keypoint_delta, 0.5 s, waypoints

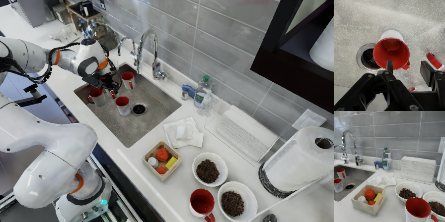R -320 832 786, 9 100 4, -83 6 55, 47. Camera 1047, 0 79 61, 100 0 0

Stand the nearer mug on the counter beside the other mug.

R491558531498500502506500499
